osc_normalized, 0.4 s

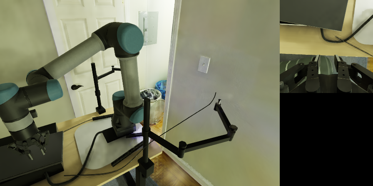R 246 -450 180, 0 2 -100, -13 99 2, 32. Camera 785 -245 687, -78 38 -49, 43 90 0

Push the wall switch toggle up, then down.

[0.338, 0.460, 0.464, -0.053, -0.056, 0.203, 0.26]
